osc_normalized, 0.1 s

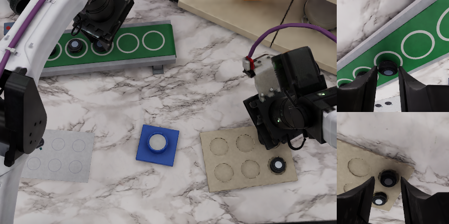R 295 -189 36, 29 18 -94, 52 -85 0, 43. L 473 157 72, 21 -9 -97, -48 -88 -2, 30. Camera 23 18 853, 35 0 -94, 3 -100 1

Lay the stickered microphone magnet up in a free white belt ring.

[-0.002, 0.000, -0.003, 0.000, 0.000, 0.000, -0.02, -0.001, 0.000, -0.003, 0.000, 0.000, 0.000, 1.00]
